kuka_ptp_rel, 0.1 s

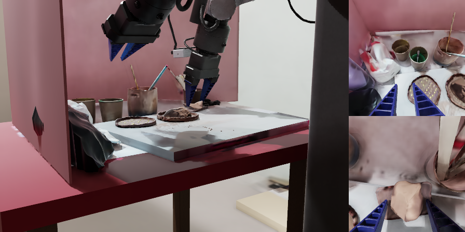R joints -56 -15 64 -47 -40 49 -49, 464 -75 42, 37 7 -93, 20 -98 0, 60. L joints -9 57 -51 -121 -23 54 7, 383 227 182, 82 -4 -58, -5 -100 0, 26. Camera -396 696 215, 76 -62 -18, -63 -78 0

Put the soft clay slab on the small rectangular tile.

R: GRIP(62.5)
L: GRIP(26.5)
